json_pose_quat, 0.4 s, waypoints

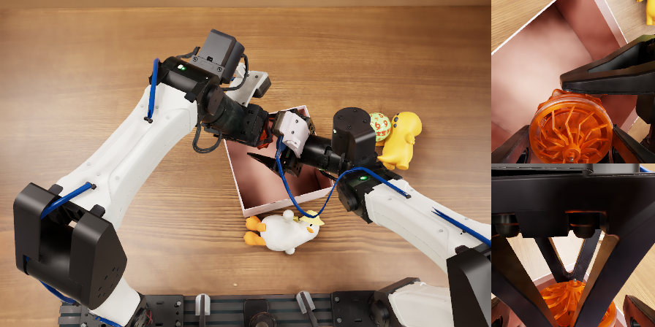R 323 -9 152, 40 86 -31, 92 -37 15, 77. L 327 0 156, 1 -53 -85, -43 -77 47, 51. Camera 64 29 785, 31 -1 -95, -2 -100 1
{"right": {"position": [0.323, -0.009, 0.152], "rotation": [0.277, -0.645, -0.487, -0.520], "gripper": 0.077}, "left": {"position": [0.327, 0.000, 0.156], "rotation": [0.266, 0.939, -0.208, 0.065], "gripper": 0.051}}

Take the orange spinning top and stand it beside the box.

{"right": {"position": [0.329, -0.008, 0.147], "rotation": [0.271, -0.658, -0.474, -0.519], "gripper": 0.076}, "left": {"rotation": [0.266, 0.939, -0.209, 0.066], "gripper": 0.010}}
